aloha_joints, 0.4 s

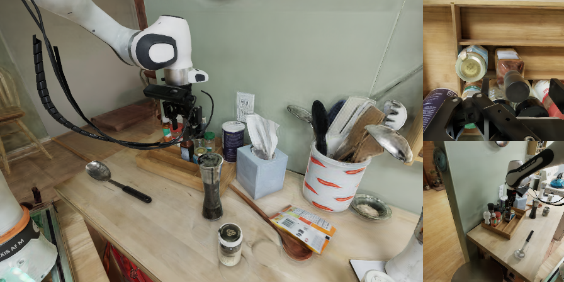R joints 18 0 -16 -129 2 130 -21, 519 23 153, -1 1 -100, -37 93 1, 71. Camera 179 -553 500, 54 67 -51, 77 -64 -3
[0.312, -0.007, -0.272, -2.258, 0.031, 2.263, -0.375, 0.81]

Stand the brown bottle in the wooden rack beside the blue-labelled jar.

[0.310, -0.108, -0.267, -2.198, -0.014, 2.119, -0.342, 1.00]
